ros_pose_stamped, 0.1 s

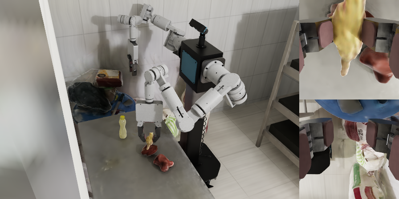R 371 -441 148, 3 -1 -100, -2 -100 1, 59. L 500 335 97, 2 3 -100, -91 41 -1, 41. Camera 909 1477 1232, -28 -78 -56, -94 34 0
right_pose: {position: {x: 0.3711, y: -0.4408, z: 0.1485}, orientation: {x: 1.000, y: -0.009, z: 0.017, w: 0.006}}
right_gripper: {position: 0.0591}
left_pose: {position: {x: 0.4999, y: 0.3350, z: 0.0969}, orientation: {x: -0.542, y: 0.840, z: 0.007, w: 0.016}}
left_gripper: {position: 0.0407}

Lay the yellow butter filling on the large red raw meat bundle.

right_pose: {position: {x: 0.3732, y: -0.4399, z: 0.1495}, orientation: {x: 1.000, y: -0.007, z: 0.018, w: 0.005}}
right_gripper: {position: 0.0588}
left_pose: {position: {x: 0.5001, y: 0.3392, z: 0.0961}, orientation: {x: -0.542, y: 0.841, z: 0.004, w: 0.014}}
left_gripper: {position: 0.0399}
